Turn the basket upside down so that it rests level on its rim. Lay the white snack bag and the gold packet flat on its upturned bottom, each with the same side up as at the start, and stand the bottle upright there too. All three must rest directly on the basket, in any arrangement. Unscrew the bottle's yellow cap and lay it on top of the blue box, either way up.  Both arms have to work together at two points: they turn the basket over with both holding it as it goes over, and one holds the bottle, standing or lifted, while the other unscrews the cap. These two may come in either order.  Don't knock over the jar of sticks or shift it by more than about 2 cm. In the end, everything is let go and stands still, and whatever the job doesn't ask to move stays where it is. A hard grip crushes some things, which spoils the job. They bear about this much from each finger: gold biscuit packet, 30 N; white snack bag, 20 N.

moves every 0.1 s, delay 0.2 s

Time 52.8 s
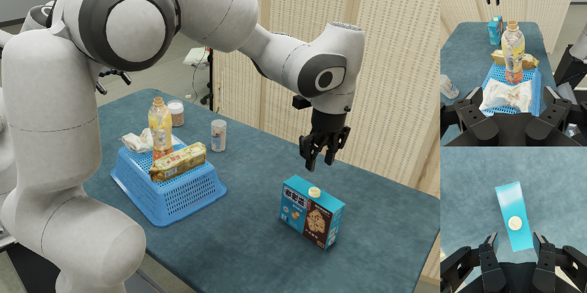C534 R559632421500600500589500546049e462529363 L420614495563559450438500422085e304539442

hold
hold
hold
hold
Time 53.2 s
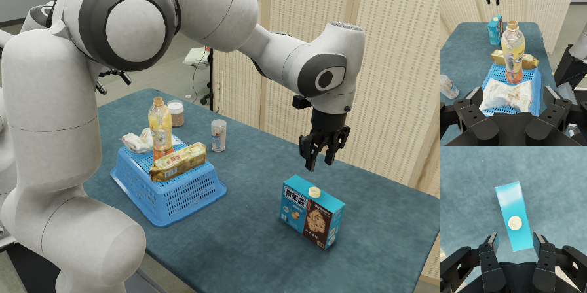C534 R559632421500600500589500546049e462529363 L420614495563559450438500422085e304539442

hold
hold
hold
hold
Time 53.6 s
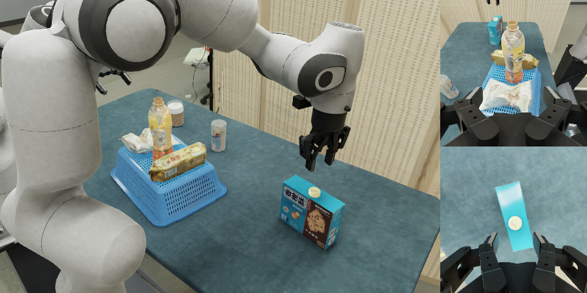C534 R559632421500600500589500546049e462529363 L420614495563559450438500422085e304539442

done
